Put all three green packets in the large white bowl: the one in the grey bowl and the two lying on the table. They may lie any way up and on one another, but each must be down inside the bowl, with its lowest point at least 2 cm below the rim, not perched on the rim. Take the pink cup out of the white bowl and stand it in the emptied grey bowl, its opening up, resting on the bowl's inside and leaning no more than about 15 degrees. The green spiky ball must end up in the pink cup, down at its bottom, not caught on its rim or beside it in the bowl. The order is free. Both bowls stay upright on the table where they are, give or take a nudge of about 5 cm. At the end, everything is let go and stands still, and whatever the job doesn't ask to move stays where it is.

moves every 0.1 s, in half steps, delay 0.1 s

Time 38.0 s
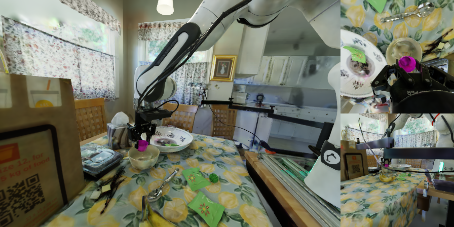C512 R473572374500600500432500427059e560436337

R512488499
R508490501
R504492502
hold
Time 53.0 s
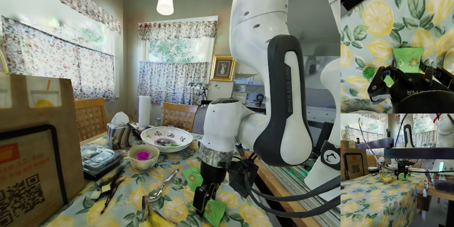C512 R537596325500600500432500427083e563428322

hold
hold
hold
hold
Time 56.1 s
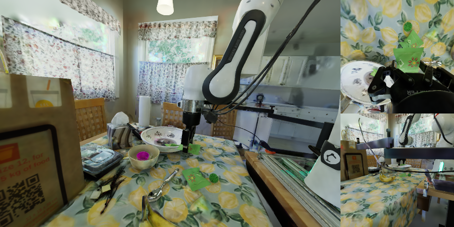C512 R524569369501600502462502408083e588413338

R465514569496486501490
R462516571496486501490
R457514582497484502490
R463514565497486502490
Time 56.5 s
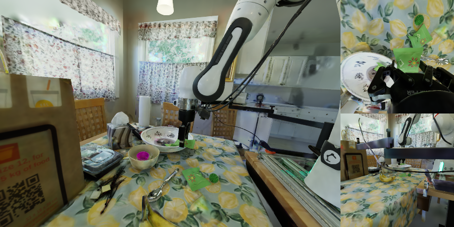C512 R520568380501600502468502405083e586416343

R463516570497486502490
R463518573497484502490
R458516583495484503490
R462516568495486503490
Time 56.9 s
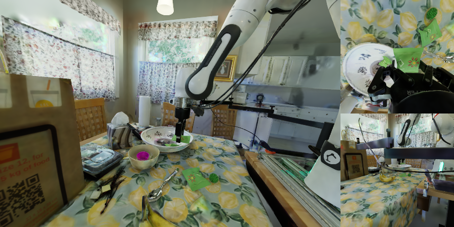C512 R517568391501600502474503404083e585419348

R463518573495486503490
R460518575497486502490
R455518583497484502490
R460518568497486502490
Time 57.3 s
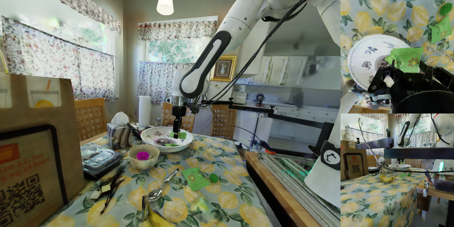C512 R513568402501600502480502402083e584423353

R461518574497486502490
R460520579497486502490
R457518589497484502490
R461518574496486505490
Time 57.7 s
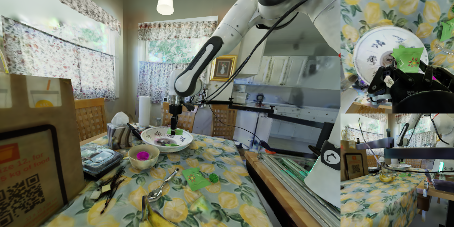C512 R510568412502600502486502401083e582428358

R461520576496486505490
R461522576496484505490
R459522578498484504490
R460522575498486504490
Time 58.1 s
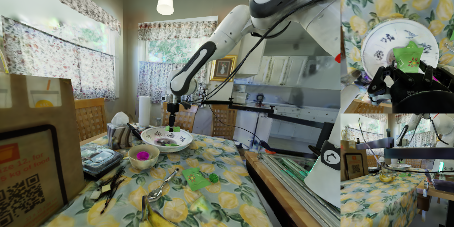C512 R506568423501600502492502400083e581433363

R468522552498490504490
R472528544498490504490
R475530537497490502490
R478530535497490502490
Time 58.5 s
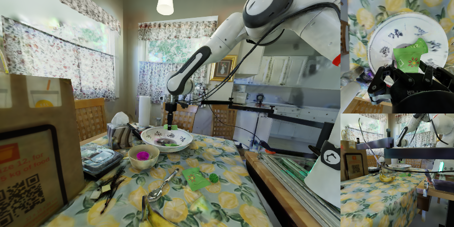C512 R503569431501600501497501400083e579439366

R478530535498492504490
R480530531498492504490
R484528529498494504490
R484526526500494503490
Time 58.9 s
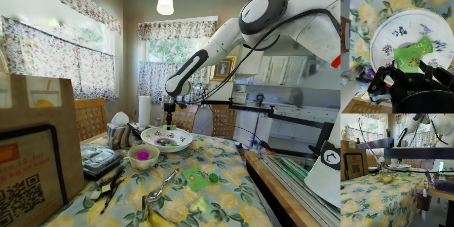C512 R501571434501600501500501400083e578443368

R484526526500494503490
R484524523500494503490
R487522519500494503490
R490520514
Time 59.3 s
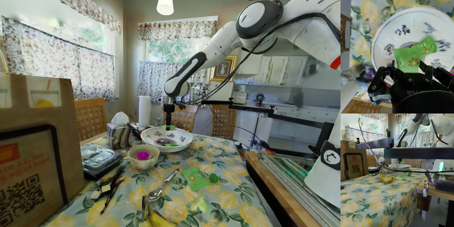C512 R500572437501600501501501400083e577445370

R491518511
R493516507
R493516507
R495514506
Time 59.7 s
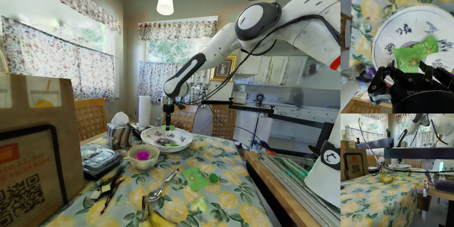C512 R500573438501600501503501400083e577447370

R496510505
R496506505
R497502502
hold
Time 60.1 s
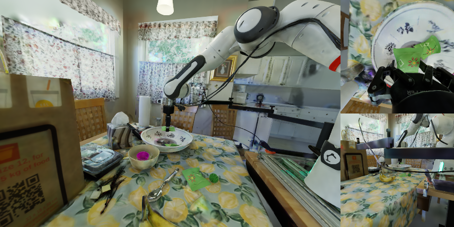C512 R500575438501600500503500400083e577449372

hold
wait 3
R503522500
R504542499
R504544499
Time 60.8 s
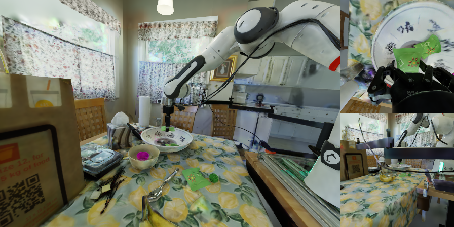C512 R499575438500600500504500400083e577449372

R506552501
R505550504
R505546507
R504536509
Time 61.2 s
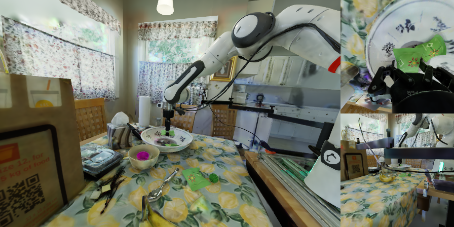C512 R500581437500600500504500400083e576452373

R501532509
R501526509
R500524510
R501524509
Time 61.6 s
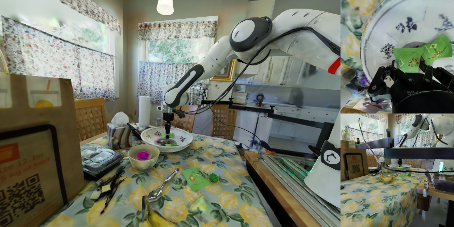C512 R500586437500600499504499400083e576455374

R500524507
R500524507
R500518507
R499512508
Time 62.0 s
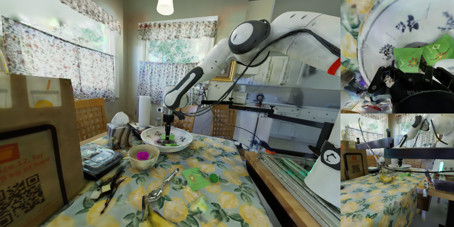C512 R500589437499600499504499400083e576457374

R499508508
R499504508
R500504507
R502504506502500499514
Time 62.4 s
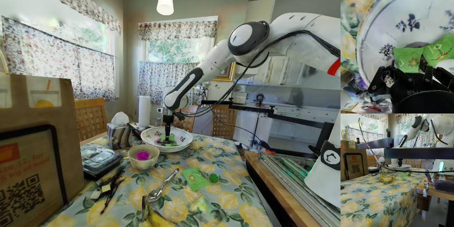C512 R500590438499600499503499400083e575458375

R501504504502500499505
R500504503502500499505
hold
hold
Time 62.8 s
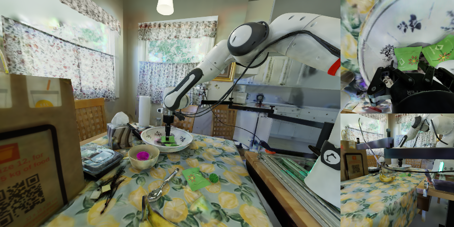C512 R500590439500600500504500400088e575458374

hold
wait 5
R499472498
R499444498
R508410477
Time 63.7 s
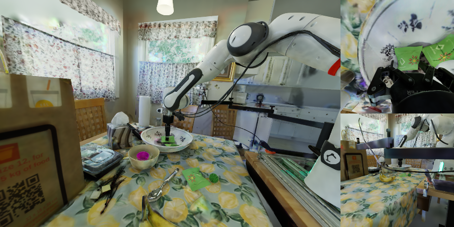C512 R500590439500600501504501400088e575458374

R521380453
R540392421496500498472
R556412395495502496472
R567438380495502496475
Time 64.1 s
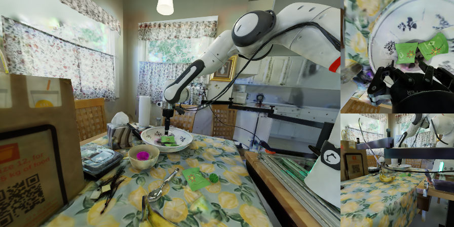C512 R498580439498600503504503400085e576451372

R557462401496502498485
R559474400496502498495
R558480398
R559480390
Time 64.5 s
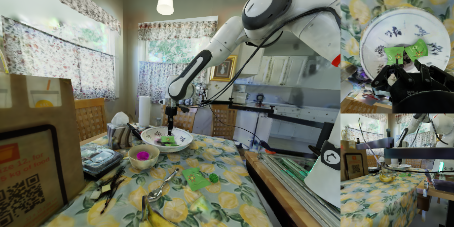C512 R503574427499600501504501400060e579439367

R550480408
R552478407
R554476403
R557478394
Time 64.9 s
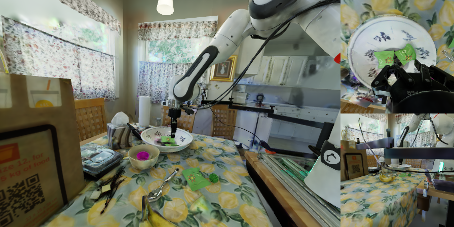C512 R509575415499600500503500400060e582433363

R550478411
R553476409
R558476408
R563478399
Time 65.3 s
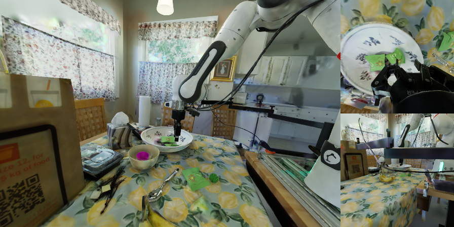C512 R514574404499600500503500400060e583427358

R555478415
R559478414
R563478412
R570478404
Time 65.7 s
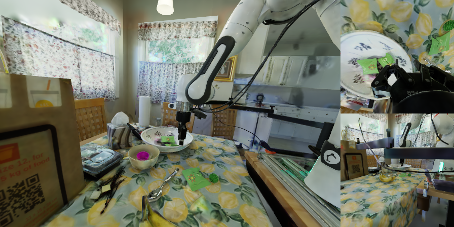C512 R520574394499600499503499400060e585423354

R558480420
R563478419
R567478418
R574478411
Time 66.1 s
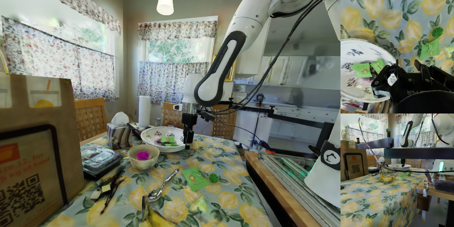C512 R526574384499600499502499400060e588419350

R564480423
R565480422
R568480420
R575482413
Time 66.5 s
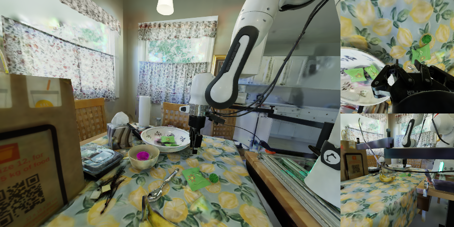C512 R533574375499600499502499400060e590415346

R565482430
R567488428
R567492431504500499500
R568498430
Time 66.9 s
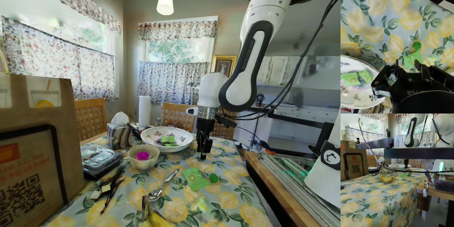C512 R540575365499600499502499400060e592413342

R565498432
R553504443
R542506456
R533508467
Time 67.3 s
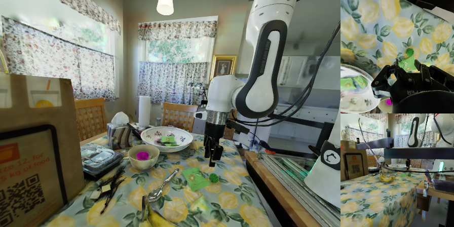C512 R547577358499600499501499400060e591412339

R528510470
R524514471
R522516472
R519518472
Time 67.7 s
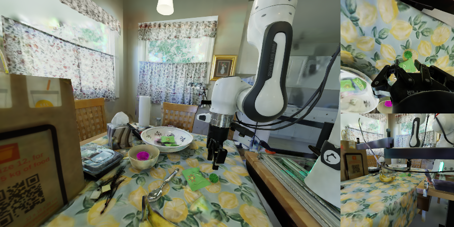C512 R550578356499600501501501400060e589412338

R519518472
R518514473
R517510476
R517504478
